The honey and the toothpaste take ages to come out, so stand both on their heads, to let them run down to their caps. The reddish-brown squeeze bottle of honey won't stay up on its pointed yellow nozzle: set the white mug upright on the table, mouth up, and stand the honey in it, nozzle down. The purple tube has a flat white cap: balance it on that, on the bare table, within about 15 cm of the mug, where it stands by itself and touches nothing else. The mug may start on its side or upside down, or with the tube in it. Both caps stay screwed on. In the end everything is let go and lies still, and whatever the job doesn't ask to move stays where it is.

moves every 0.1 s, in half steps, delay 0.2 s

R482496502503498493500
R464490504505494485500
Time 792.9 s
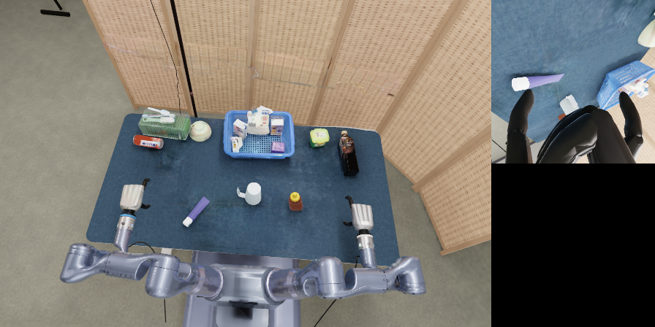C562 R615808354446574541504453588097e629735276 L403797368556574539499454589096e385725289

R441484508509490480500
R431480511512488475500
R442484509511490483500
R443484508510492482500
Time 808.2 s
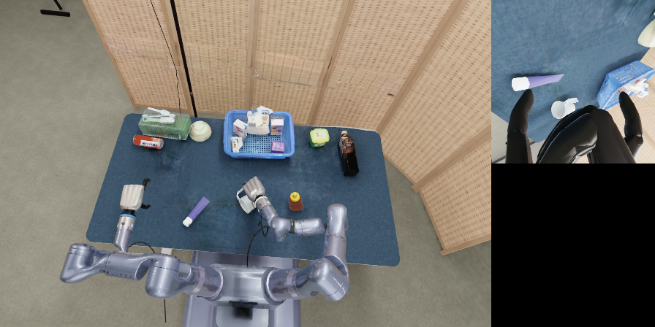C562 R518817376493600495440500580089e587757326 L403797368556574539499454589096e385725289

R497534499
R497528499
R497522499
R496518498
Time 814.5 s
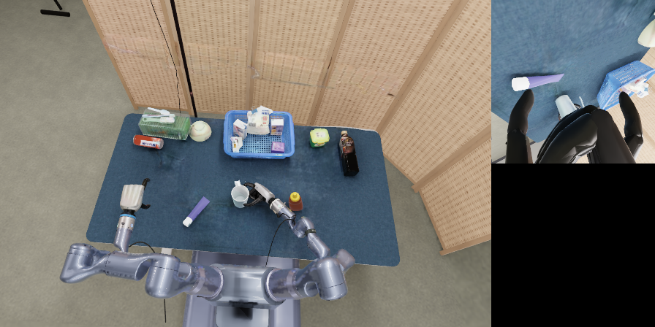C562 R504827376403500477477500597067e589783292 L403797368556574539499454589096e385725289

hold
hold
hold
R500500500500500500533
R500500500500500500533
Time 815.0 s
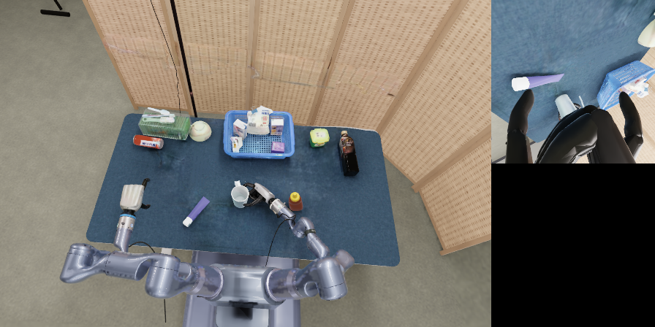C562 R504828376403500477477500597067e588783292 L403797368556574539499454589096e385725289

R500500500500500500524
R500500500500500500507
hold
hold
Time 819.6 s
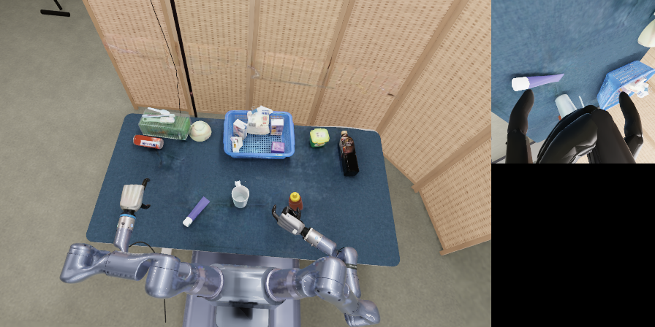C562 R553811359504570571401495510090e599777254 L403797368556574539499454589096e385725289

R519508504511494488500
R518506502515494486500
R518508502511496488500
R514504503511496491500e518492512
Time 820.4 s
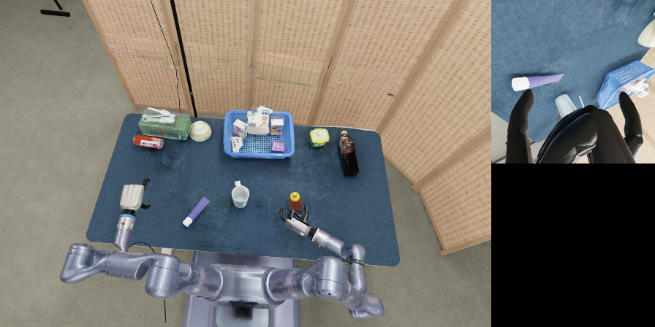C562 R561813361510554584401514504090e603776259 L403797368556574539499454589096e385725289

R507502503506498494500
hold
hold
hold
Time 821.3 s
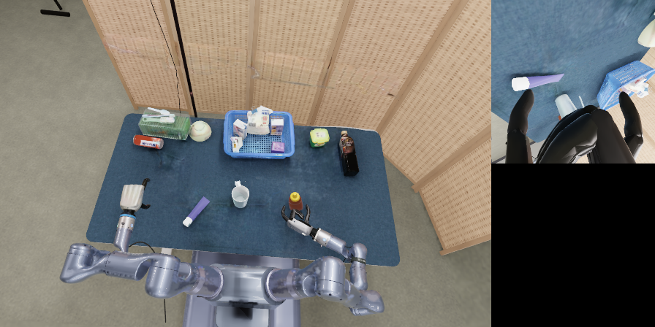C562 R563816363512550586402518503090e604777263 L403797368556574539499454589096e385725289

R500510526
R499508520
R498506516
R499504510
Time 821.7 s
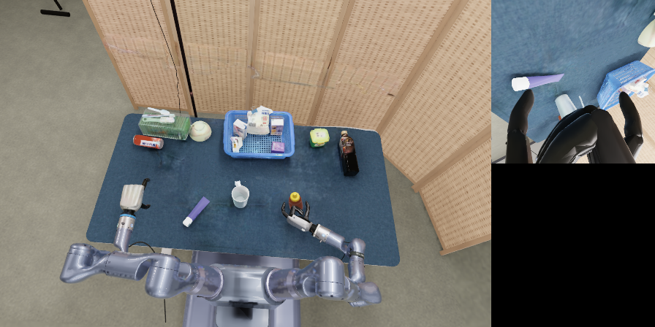C562 R564819368512549586402518503090e603778269 L403797368556574539499454589096e385725289

R499502510
R500502512e509494513
R500504514e510494515
R502506513
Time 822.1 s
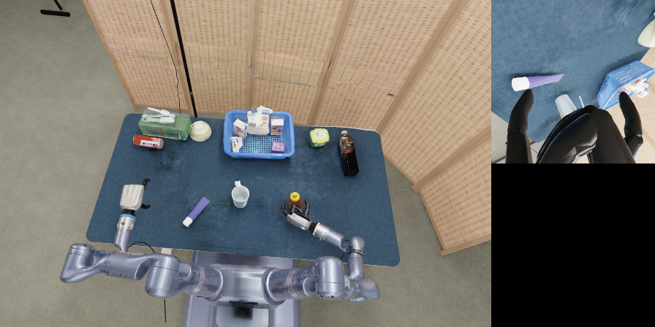C562 R564820370511549586402518503090e603778272 L403797368556574539499454589096e385725289

R500504507
hold
hold
hold
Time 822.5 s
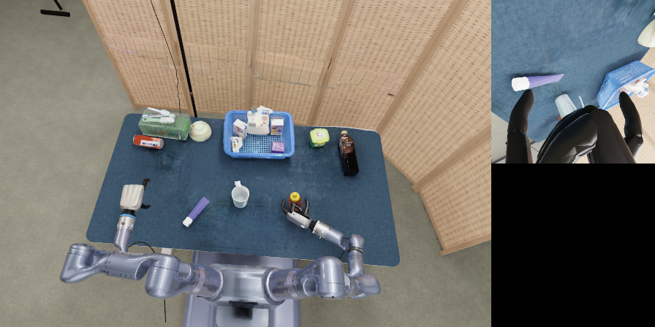C562 R564821372512549586402518503090e604777274 L403797368556574539499454589096e385725289

R500498500500502500460
R500498500500502500460
R500500500500500500460
R500502500500500500460
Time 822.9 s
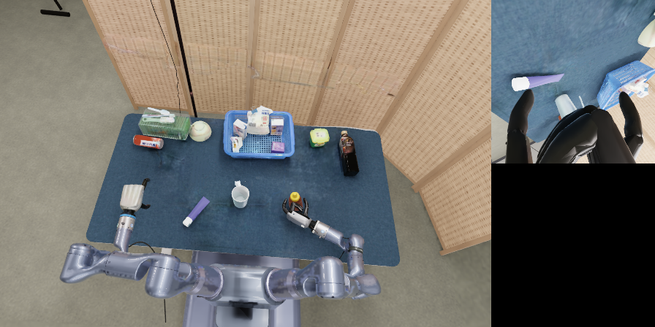C562 R564820372512549586402518503064e604777274 L403797368556574539499454589096e385725289

R500502500500500500460
R499502498500500500460
R500502500500500500460
R500486500
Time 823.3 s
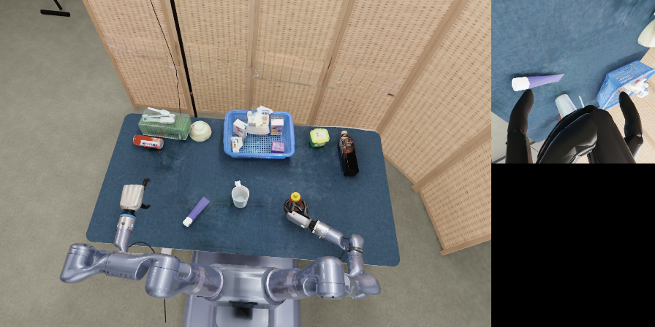C562 R564820372512549586402518503047e604777274 L403797368556574539499454589096e385725289

R500472500497500499490
R502468499491504504490
R503474501483508506490
R503490501475512509490
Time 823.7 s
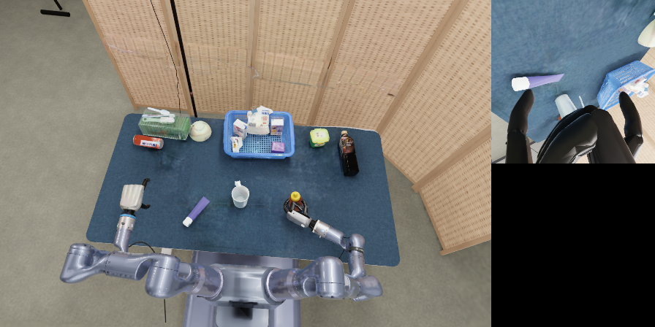C562 R564818372512552584402517503047e605776272 L403797368556574539499454589096e385725289

R502498503473514510490
R502504503472514511490
R502504503470512512490
R502502503470512512490
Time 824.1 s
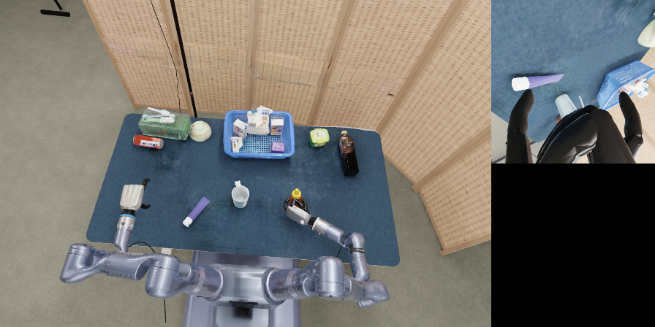C562 R564818372514571569401510510047e609773268 L403797368556574539499454589096e385725289

R501500504470514512490
R501502504470514512490
R501504504469512511490
R501504504469512511490
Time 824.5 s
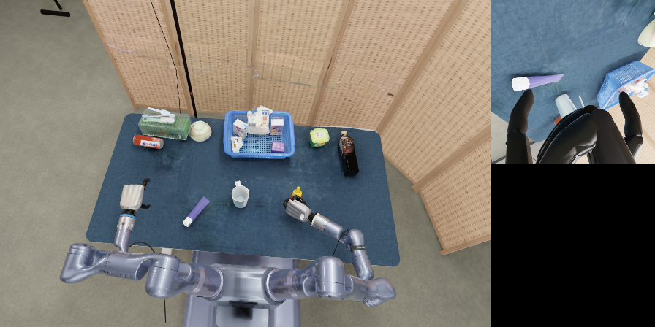C562 R564820372512586550402504518047e613769269 L403797368556574539499454589096e385725289

R501504504470512510490
R501506504470512512490
R499506503470512512490
R499506506469512511490
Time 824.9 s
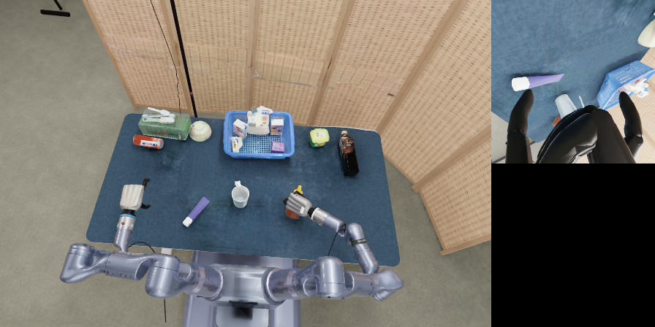C562 R565822372508596527404500527047e618762275 L403797368556574539499454589096e385725289

R499504506469510511490
R500502507470510512490
R502504506470512512490
R502504506469512511490
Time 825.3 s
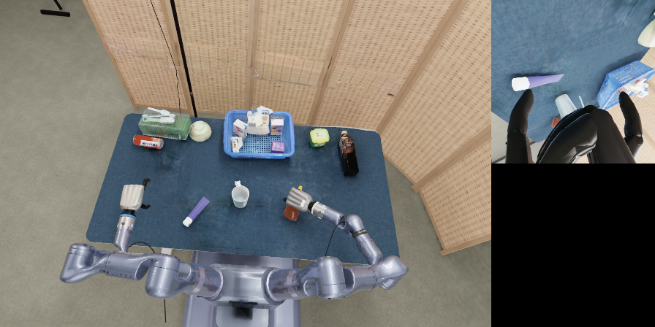C562 R565824372500600502407499536047e622755283 L403797368556574539499454589096e385725289

R499504506467512512490
R500504507468512514490
R499504506470512512490
R496504505470512512490
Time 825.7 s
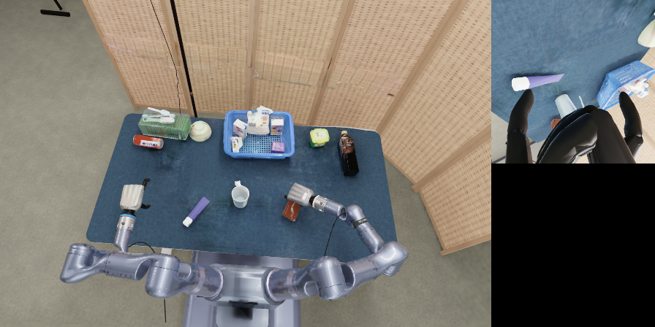C562 R565826372490597478411501546047e622749293 L403797368556574539499454589096e385725289

R496504505468510514490
R498502504475508509490
R496500505483506506490
R494498502492502505490
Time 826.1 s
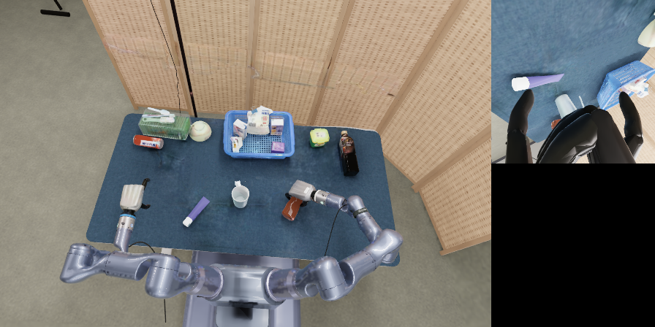C562 R566828372479588459416505553047e620746301 L403797368556574539499454589096e385725289

R496496505
R494494502
R494494502
R497496502
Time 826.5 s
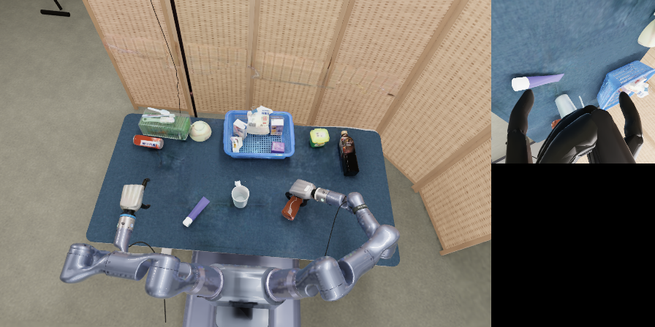C562 R566829372476585454417506555047e619745304 L403797368556574539499454589096e385725289

R497496502
R497496502
R497496502
hold
hold
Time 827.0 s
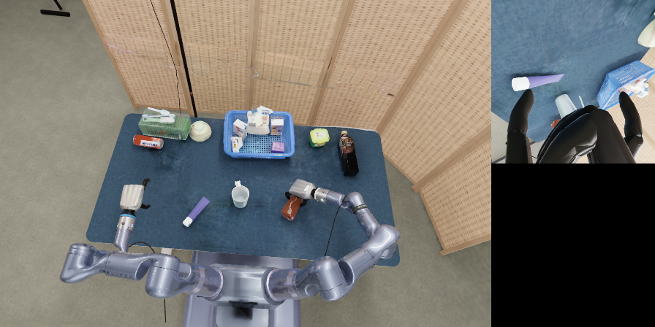C562 R565829373475585454416505555047e619745304 L403797368556574539499454589096e385725289

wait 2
R501510502
R501518502497500502490
R497516499
R496512498
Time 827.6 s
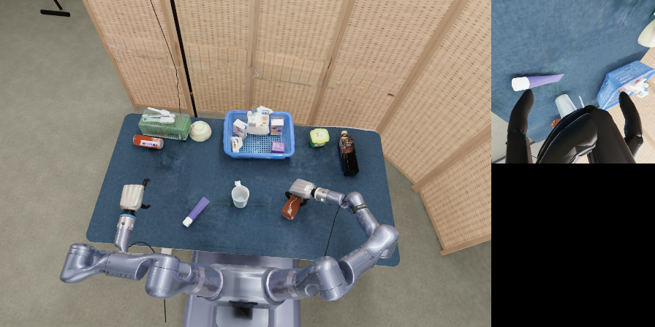C562 R566830373475585454417505555047e618746305 L403797368556574539499454589096e385725289

R496514498
R499516498
R499516498498500501490
R499512498
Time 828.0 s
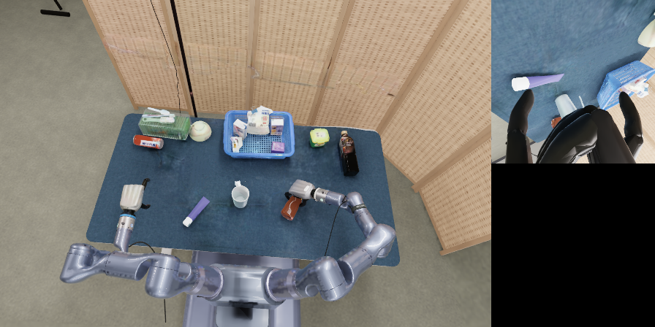C562 R565833373474585453417505555047e617748306 L403797368556574539499454589096e385725289

R497510499
R496508498
R499506498
hold
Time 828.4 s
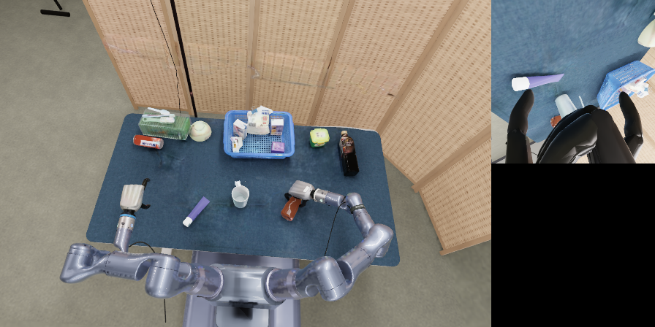C562 R565834373474584453417505555047e616750306 L403797368556574539499454589096e385725289

hold
hold
hold
R499500498498500501540
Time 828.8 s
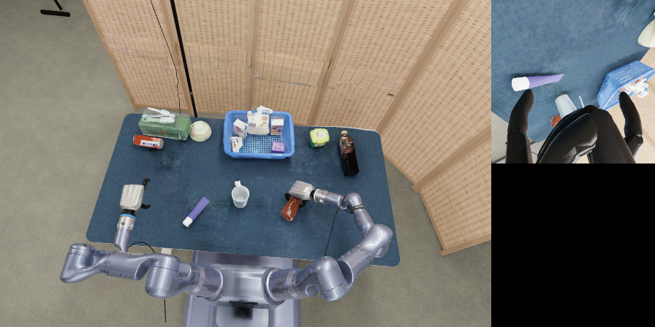C562 R565835373474584453417505555047e615750306 L403797368556574539499454589096e385725289

R499500498498500501540
R500500500500500500540
R502502499499500498521
R502502499499500498513
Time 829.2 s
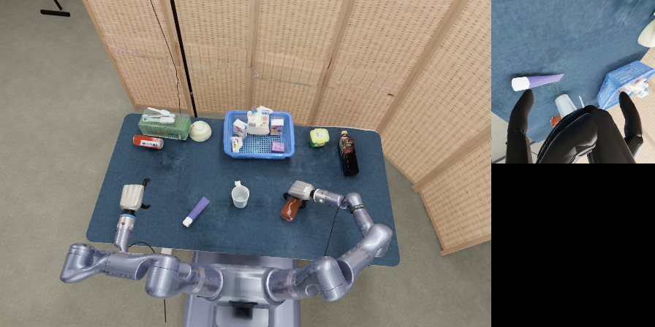C562 R565835373474584452416505555076e615750306 L403797368556574539499454589096e385725289

R502502499500500500506
hold
hold
hold
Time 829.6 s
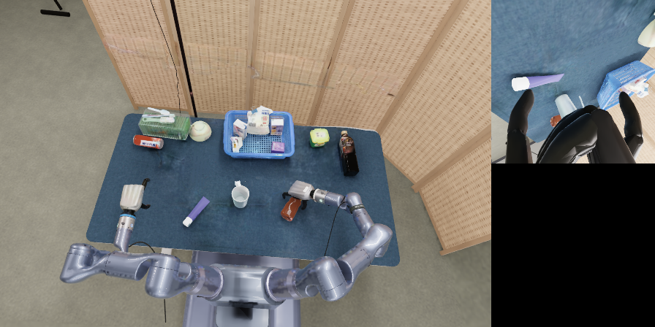C562 R565835373474584452416505555089e615750306 L403797368556574539499454589096e385725289

R504480507
R508460516
R512432526503500498500
R514416529505498497500
R506440513518498491500
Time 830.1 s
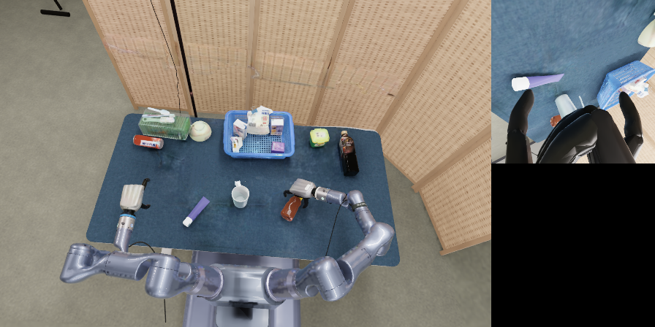C562 R566828375474584452417505555089e617746306 L403797368556574539499454589096e385725289

R495472492526498485500
R488498467528500481500
R493502471533502481500
R489504469533502481500
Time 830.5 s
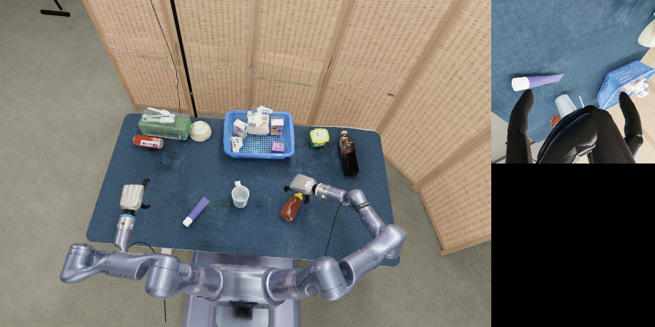C562 R565820375482592466416504554089e622740300 L403797368556574539499454589096e385725289

R488504470533502481500
R485506467534502483500
R488508470529502486500
R491506479516502492500
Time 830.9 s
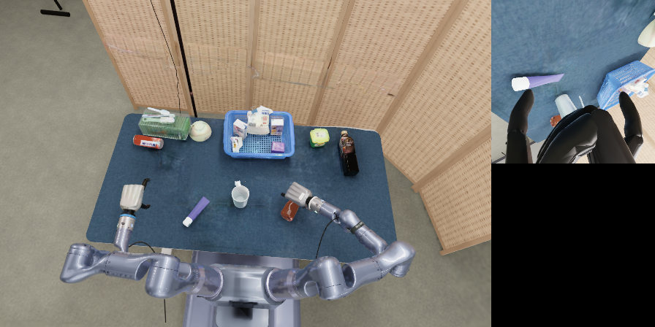C562 R562820369496599490416502554089e625744288 L403797368556574539499454589096e385725289

R493504485513502491500
R495504484517500489500
R491504482515500493500
R493504485513502494500
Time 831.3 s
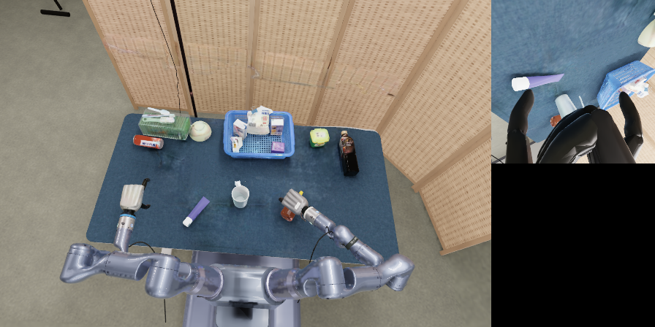C562 R560821366503600502416501555089e625750280 L403797368556574539499454589096e385725289

R495502489509502496500
R494502487509500496500
R495502489510500493500
R493502490508500495500e488520474
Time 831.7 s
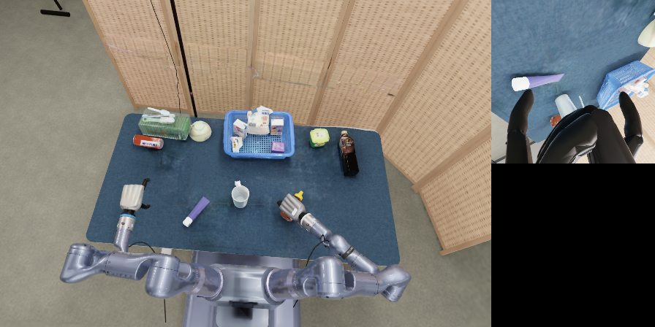C562 R559821363507599510416500555089e622755273 L403797368556574539499454589096e385725289

R496502493
R498502497
hold
hold
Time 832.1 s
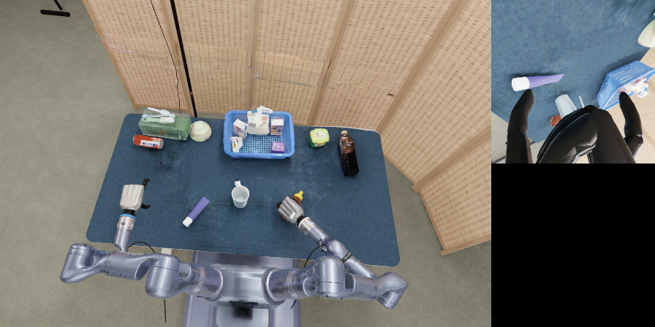C562 R558821361510598515416500555089e620759268 L403797368556574539499454589096e385725289

hold
R503516501
R506530501500502500500
R507534503
R502530503
R503524505
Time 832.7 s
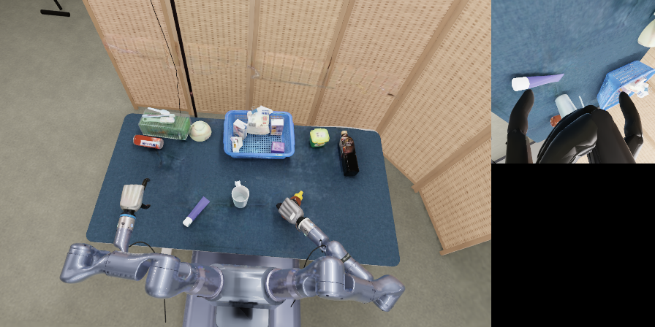C562 R559826361510598515417500555089e617763266 L403797368556574539499454589096e385725289

R502520503
R504516502501502502500e477522484
R503510501
R502510503
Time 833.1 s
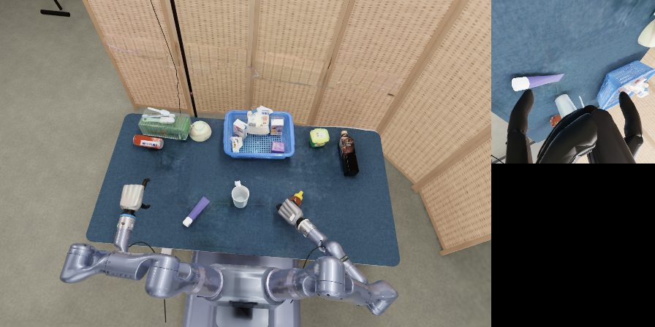C562 R559830362510598515417500556090e613767263 L403797368556574539499454589096e385725289

R502512503
R502514503
R501512502
R501506502
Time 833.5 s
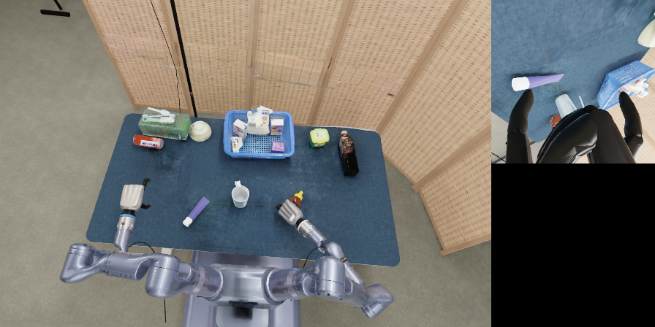C562 R560833362510598515417500556090e610770261 L403797368556574539499454589096e385725289

hold
hold
hold
hold
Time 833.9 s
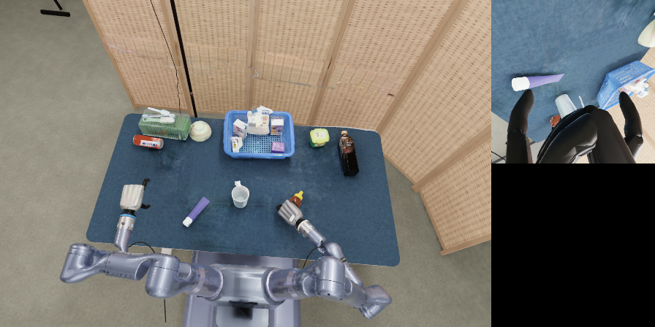C562 R560834363510598515417499556090e609771261 L403797368556574539499454589096e385725289

R500500500502500499460
R500500500502500499460
R500500500500500500460
R503500501500500500460
R500498500500500500460
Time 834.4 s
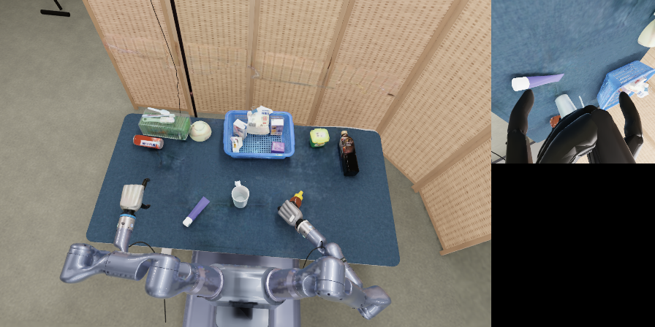C562 R560834362510598516417499556052e609772261 L403797368556574539499454589096e385725289

R500498500500500500460
R500500500500500500460
R498484501
R497468499
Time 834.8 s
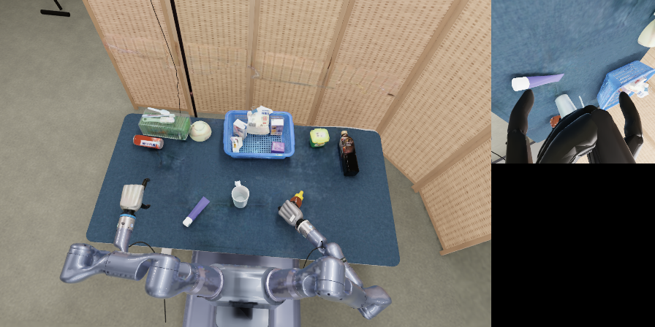C562 R560834363510598516417500556051e610771261 L403797368556574539499454589096e385725289

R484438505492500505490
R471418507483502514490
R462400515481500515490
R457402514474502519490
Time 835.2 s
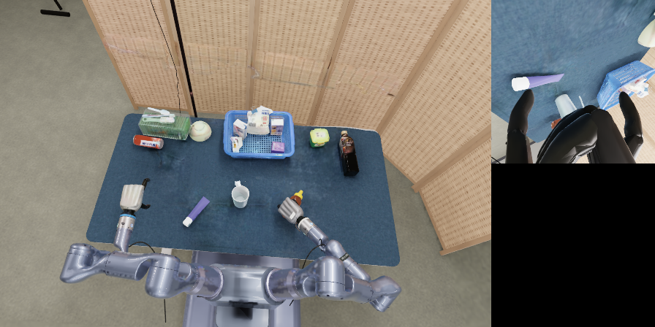C562 R558825363505599510418498557051e617761270 L403797368556574539499454589096e385725289

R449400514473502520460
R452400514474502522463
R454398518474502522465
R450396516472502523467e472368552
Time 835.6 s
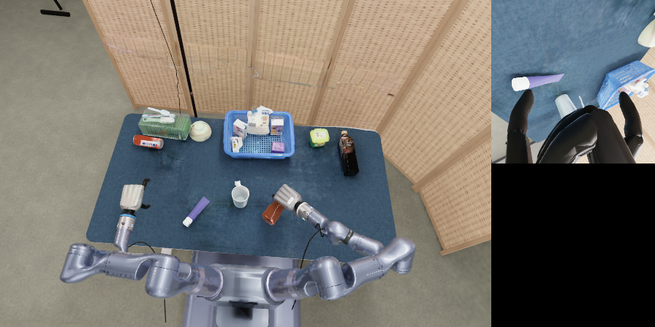C562 R547804365487598488420497561037e625734294 L403797368556574539499454589096e385725289

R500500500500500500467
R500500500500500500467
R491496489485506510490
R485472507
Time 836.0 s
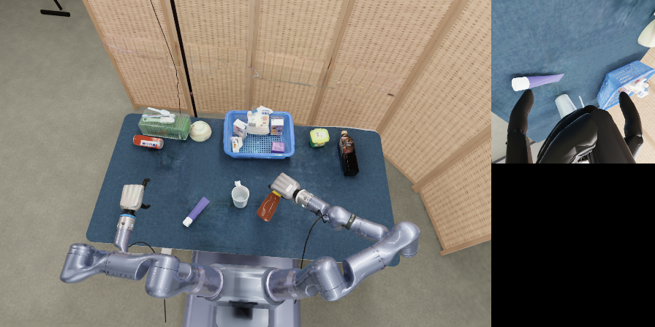C562 R544797365479595478422497563037e623720301 L403797368556574539499454589096e385725289

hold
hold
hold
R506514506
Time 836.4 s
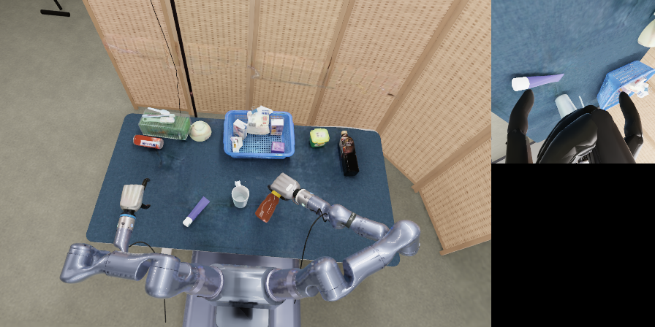C562 R542793366478595478422496562037e623719301 L403797368556574539499454589096e385725289

R511530510
R523550516
R524560518
R519548514
R516548513
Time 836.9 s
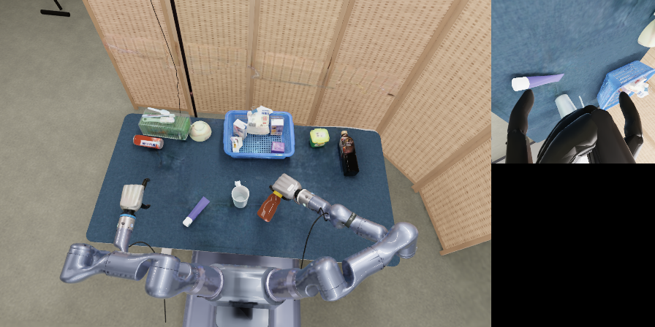C562 R545800369478595478422496562037e624725300 L403797368556574539499454589096e385725289

R521556517
R520546516
R514544515
R518554520
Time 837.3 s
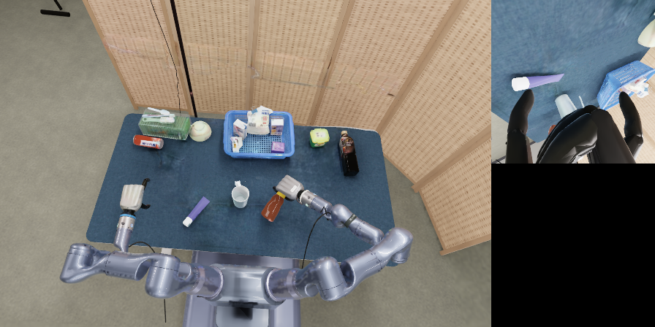C562 R550811372478595477422497562037e624736299 L403797368556574539499454589096e385725289

R519546514
R511542510
R509548513
R510536508
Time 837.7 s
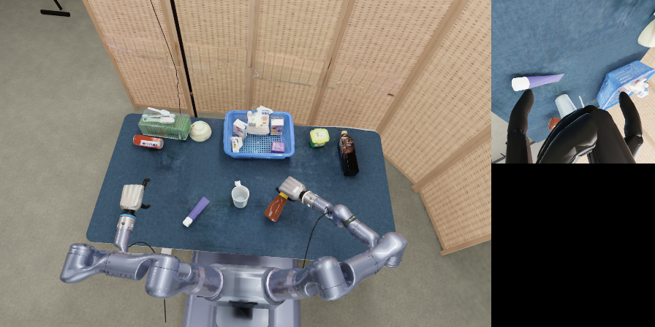C562 R554821376478595477421497562037e622746297 L403797368556574539499454589096e385725289

R501524504
R500526507
R505534508
R506532506
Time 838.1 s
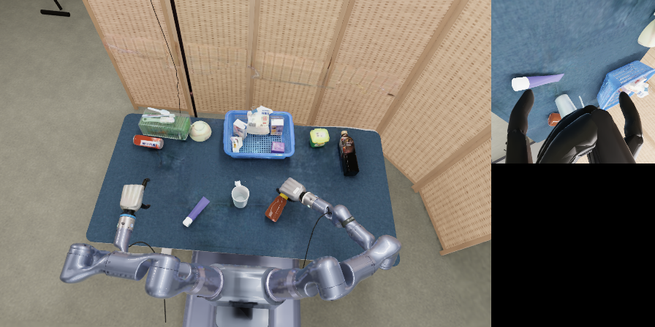C562 R555828377478595477422496562037e620752297 L403797368556574539499454589096e385725289

R503522505
R502518503
R501516502e490522495
R501516502e490522492
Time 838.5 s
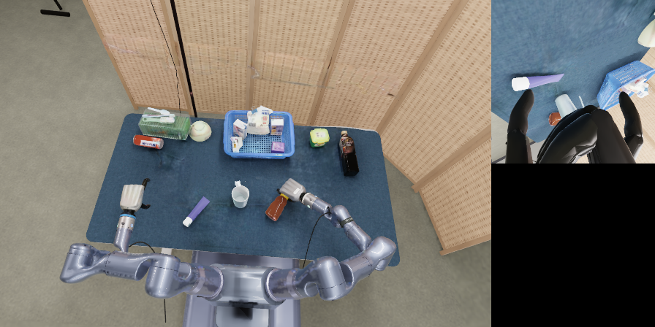C562 R556833379477595477422496562037e617756297 L403797368556574539499454589096e385725289

R502516503
R503510501
R503510501
R503514501
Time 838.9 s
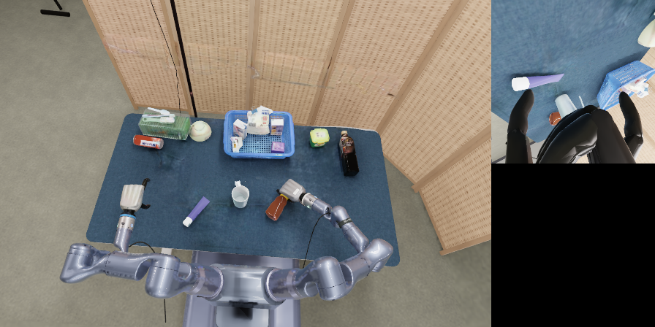C562 R557835379477595477422496562037e615760296 L403797368556574539499454589096e385725289

R503512501
R503506501
hold
hold
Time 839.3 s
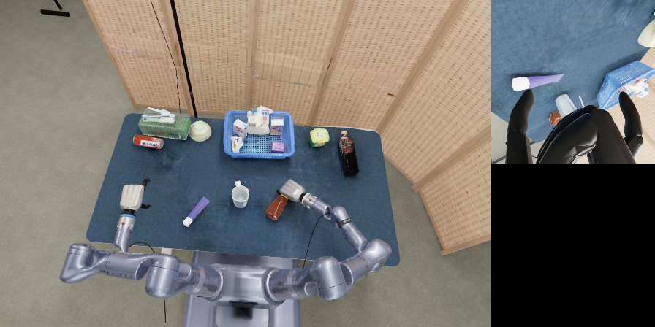C562 R557837380477595477422496562037e615761296 L403797368556574539499454589096e385725289

hold
hold
R502502499500500500540
R500502500500500500540
R499502498500500500540
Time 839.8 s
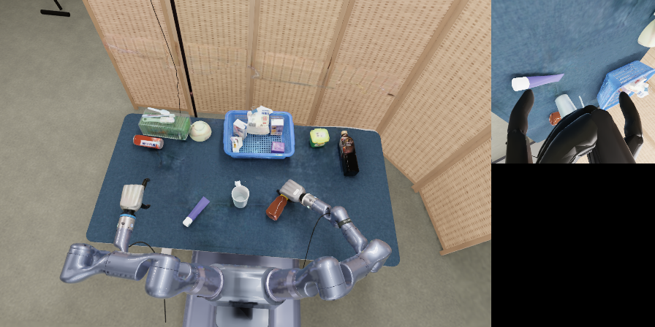C562 R557837380477595477422496562039e615761296 L403797368556574539499454589096e385725289

R497498499500500500530
R498498501500500500522
R500500500500500500511
R500500500500500500505
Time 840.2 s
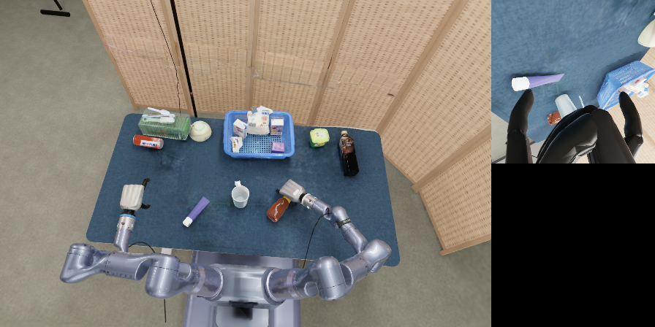C562 R557837380477595477422496562085e614761296 L403797368556574539499454589096e385725289

hold
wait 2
R502482503
R506462506
R512434511
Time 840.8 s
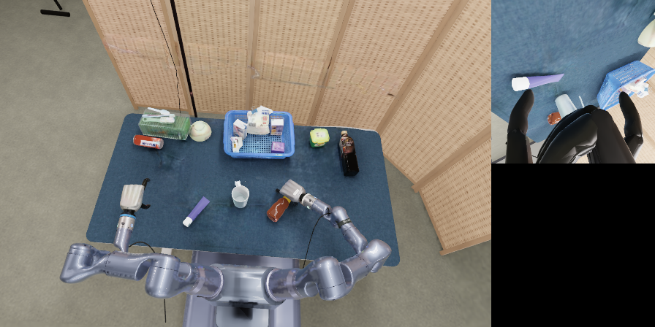C562 R557836379477595477422496562090e616759296 L403797368556574539499454589096e385725289

R514418510
R499434491511498491500
R483462470518498484500
R470492446520496480500
